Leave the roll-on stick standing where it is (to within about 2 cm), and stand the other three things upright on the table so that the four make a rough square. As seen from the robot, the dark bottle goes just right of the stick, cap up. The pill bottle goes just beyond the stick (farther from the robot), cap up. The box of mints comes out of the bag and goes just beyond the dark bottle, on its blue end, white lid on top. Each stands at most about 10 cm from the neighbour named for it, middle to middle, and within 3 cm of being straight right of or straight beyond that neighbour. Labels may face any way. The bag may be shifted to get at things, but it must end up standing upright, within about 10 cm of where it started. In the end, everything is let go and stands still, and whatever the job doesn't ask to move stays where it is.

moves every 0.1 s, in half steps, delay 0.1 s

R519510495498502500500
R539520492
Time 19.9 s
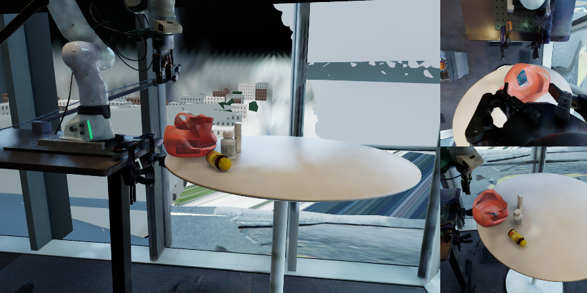C512 R444505543497598522520479596088e345399577

R564534486496508499500
R585542485494510501500
R593544485494512501500
R599544483493514504500
R602546480492516502500
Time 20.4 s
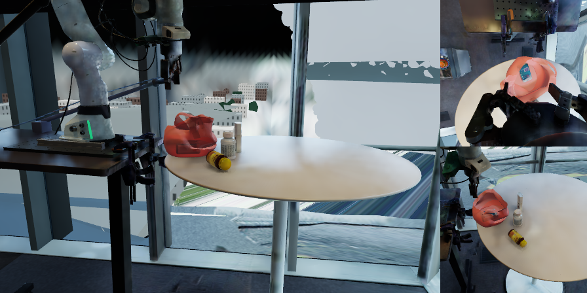C512 R455512540499598518523483596088e356397575

R606546479492516502500
R583534485494512501500
R583534485494512501500
R587536484494514501500
R595540484494516500500
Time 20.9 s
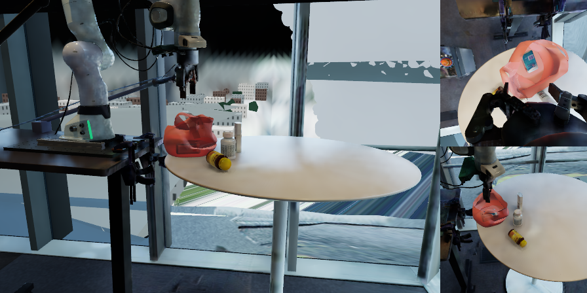C512 R468519537499599513530488595088e372397572

R578532489496512501500
R581538488496514501500
R587540486494514501500
R597544484494516500500
R580536488494512500500
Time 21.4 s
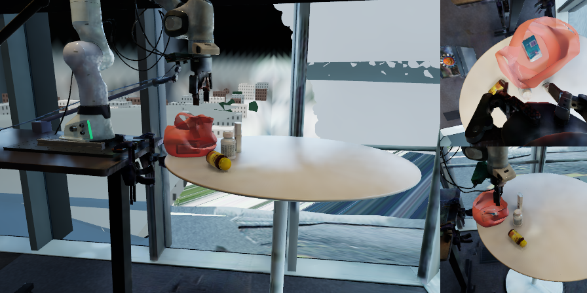C512 R481526534499600509537492593088e386400570

R579544493494514500500
R580550496492516500500
R576548499494516500500
R565552506492516500500
R550552512492514500500
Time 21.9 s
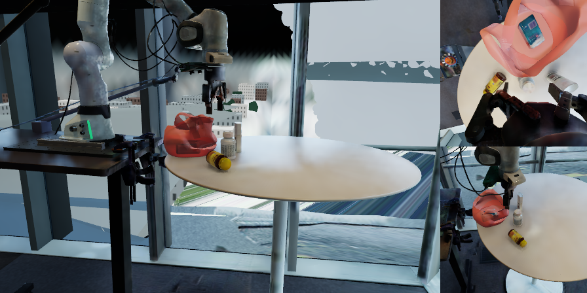C512 R492534534500600504544496590088e398404569

R538548513494512500500
R530542513494510500500
R525530508494508500500
R521524501496506499500
R518518498496504499500
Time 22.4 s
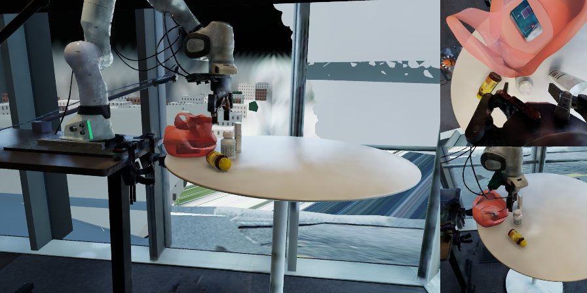C512 R496543537500600502548498588088e405408570

R517516494
R517518494
R517518494
R517518494
R516514496
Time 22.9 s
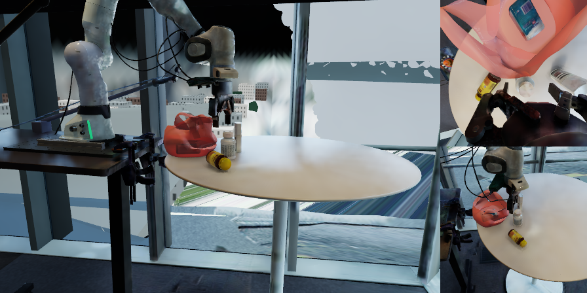C512 R497546537500600501548499587088e407409569

R516508496
R514504497
R514500499
R512498499
R512498499
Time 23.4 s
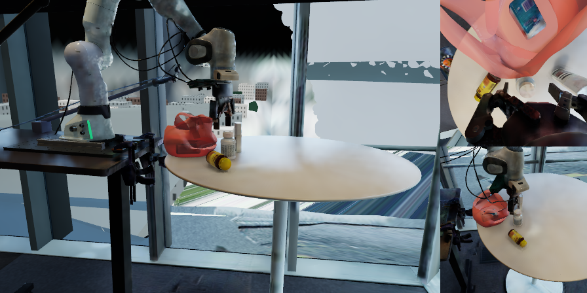C512 R497547536500600500549500587088e409410569

R510500499
R506502499
hold
hold
hold
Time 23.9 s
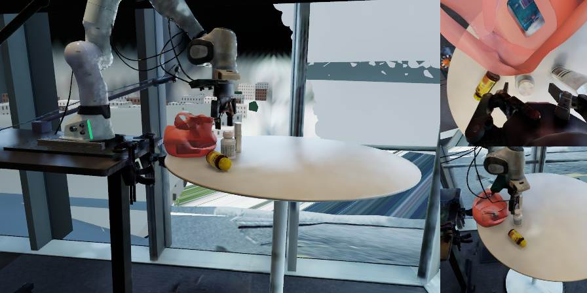C512 R499547536500600500549500587088e410411569

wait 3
R505520495
R510540491
R515568488
R521590486
R520574489
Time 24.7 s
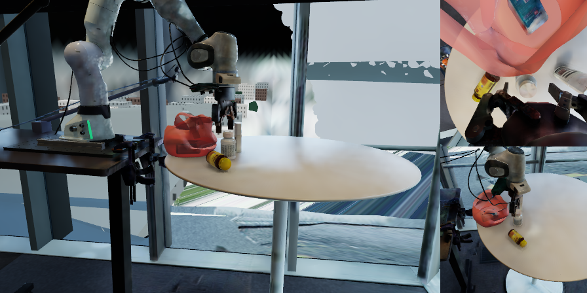C512 R500553535500600499549501587088e413414569

R522568490
R523558492
R519536495
R514520497
R508506500
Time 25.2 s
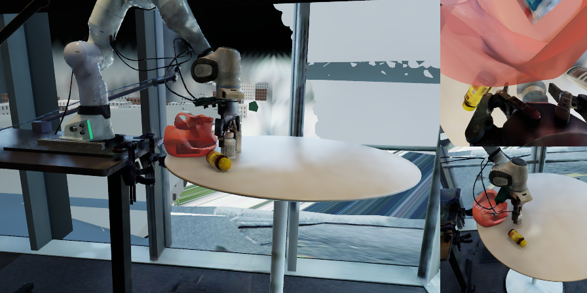C512 R502564533499600498550502587088e420420567

R504496501
R503494503504500499460
R500496502504498499460
R497498503504498501460
R497498503504498501460
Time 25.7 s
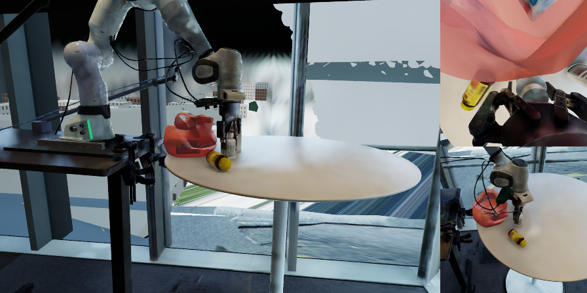C512 R503564533500600499550501586063e421420567

R497498503504498501460
R495498503502498501460
R495498503502498501460
R495498503500500502460
R495498503
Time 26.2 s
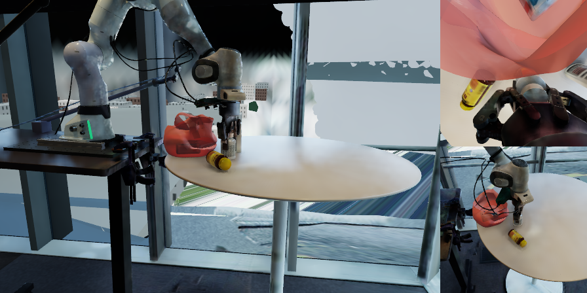C512 R503563533500600500550500587057e421420567

R495498503
R497498503
R497498503
R500480502
R506462500
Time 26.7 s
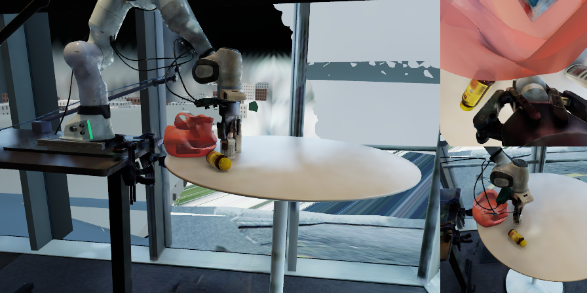C512 R503563534500600500550500587057e421420567

R536454505
R566450508
R572458509
R581472525
R584488537
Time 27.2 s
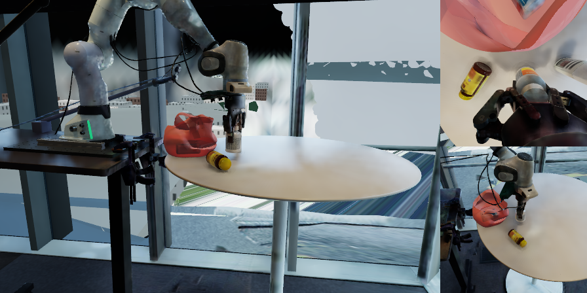C512 R510555536500600502549499587057e421420568

R590498545
R572506531496504499490
R568510539496506499490
R565512545496506499490
R568512555496506501490
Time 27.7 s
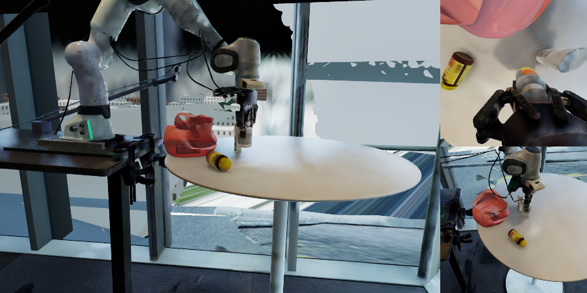C512 R521554545500600502549498587057e425424571

R559510545496504499490
R552514543496504499490
R544516534496506499490
R539518531496506499490
R536516528496506499490
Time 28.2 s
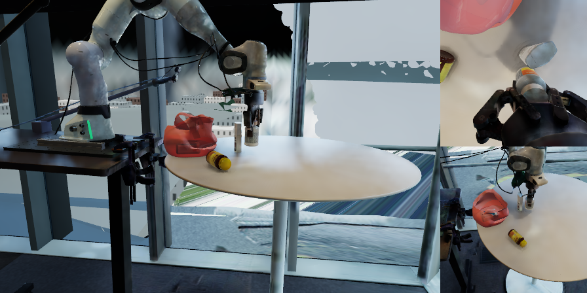C512 R528555555500600502549498587057e428427574

R533516525496504499490
R526512514496504499490
R522516507496504499490
R519518501496506499490
R516522500496506499490
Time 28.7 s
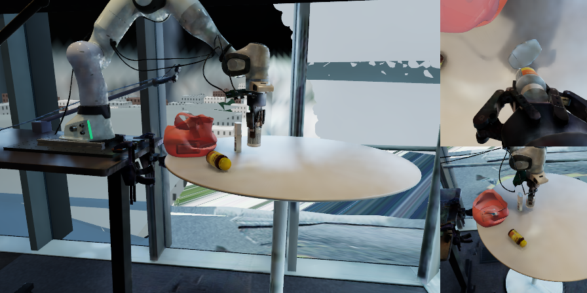C512 R530557559500600502549498587057e430430576

R517524502496506499490
R517526504496504499490
R519522503495504497490
R519516501495504497490
R518512499495504497490
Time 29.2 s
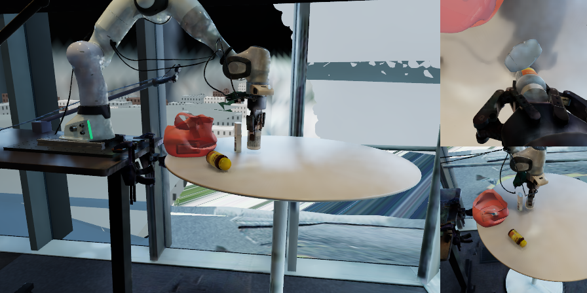C512 R530560560498600502549499587057e432431576

R520508497495504497490
R519506495495504497490
R517506496495504497490
R516506496495504497490
R511506495
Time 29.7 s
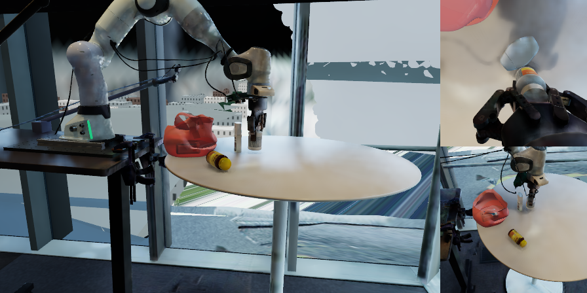C512 R532561561499600502551499586057e432432576

R507504494
R502502491
R500500492
R499498494
R498498499
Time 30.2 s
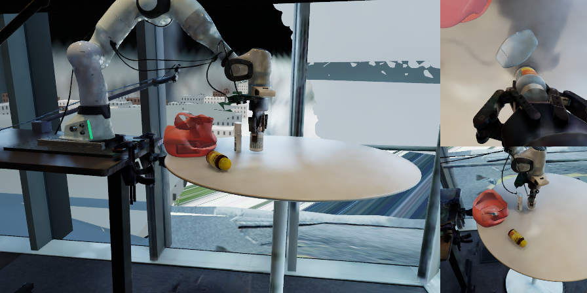C512 R533561560500600500551500586057e433433577

hold
R497498503
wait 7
R500502500
R502506500
R506510500
R508514500
R508514500500500500527
R508514500500500500527
R510512499500500500527
